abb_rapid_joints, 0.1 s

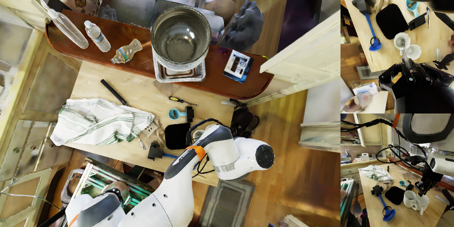R joints -31 24 -7 -92 8 113 50, 538 -384 194, 0 9 -100, 100 -2 0, 22. Camera 486 -137 989, 10 5 -99, 42 -91 0
MoveAbsJ [-30.8,24.0,-7.5,-91.7,8.0,112.8,49.5], vmax, fine, tool0;
g_MoveTo 21.8;

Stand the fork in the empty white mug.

MoveAbsJ [-26.7,15.1,-9.0,-96.1,0.8,112.9,55.8], vmax, fine, tool0;
g_MoveTo 0.0;
